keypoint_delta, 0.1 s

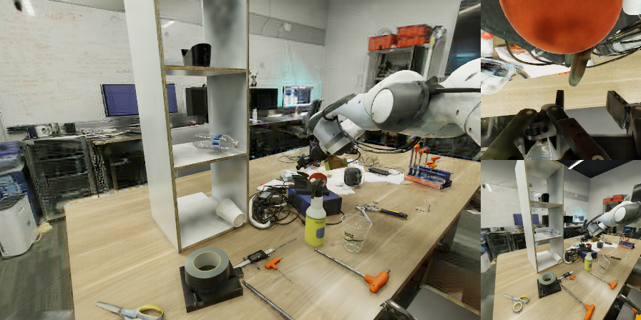R 295 367 1077, -45 71 54, -82 -7 -57, 45. Camera 551, 0 29 96, 100 1 0

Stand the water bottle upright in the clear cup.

R473461456531527473525514508
